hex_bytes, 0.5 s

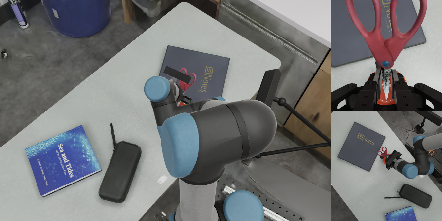R 54 1118 723, 28 85 45, 86 -1 -50, 13. Camera 1304, 0 86 51, 100 0 0

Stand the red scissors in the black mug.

7E28077F080A81D851FF5
